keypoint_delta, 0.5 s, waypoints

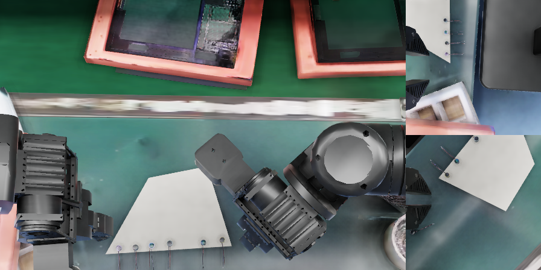R 89 823 105, -2 100 -1, 73 2 68, 15. L -171 743 94, 0 100 0, -100 0 -6, 37. Camera 869, 0 95 31, 100 0 0

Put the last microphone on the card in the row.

R564521515516500490495498518 L500500500496501500505500500
